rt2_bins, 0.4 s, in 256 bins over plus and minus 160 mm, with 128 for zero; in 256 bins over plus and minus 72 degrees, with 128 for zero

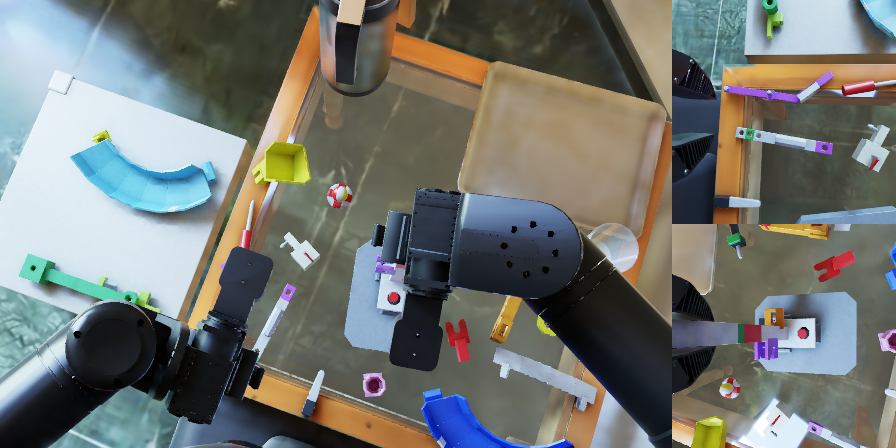R 343 -25 198, 17 4 -98, -17 99 1, 20. L 133 149 144, 0 7 -100, -4 -100 -7, 29. Camera 172 16 1086, 18 6 -98, 31 -95 0

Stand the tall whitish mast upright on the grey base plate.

0 124 128 128 129 125 128 255 128 128 128 128 128 128 176
